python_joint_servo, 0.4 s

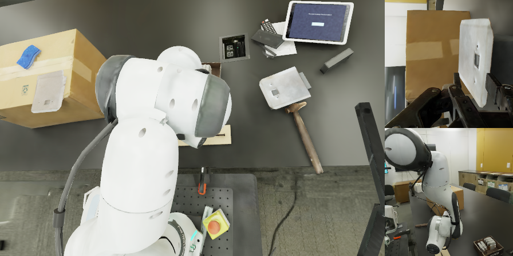R joints -22 54 16 -128 113 111 82, 504 197 138, 53 83 -18, -10 -15 -98, 38. Camera 147 -203 954, 28 20 -94, 3 -98 -20
arm.servo_j([-0.377, 0.948, 0.283, -2.235, 1.976, 1.937, 1.439])
arm.gripper.move(0.038)

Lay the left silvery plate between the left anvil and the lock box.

arm.servo_j([-0.369, 1.175, 0.287, -2.035, 1.913, 1.822, 1.421])
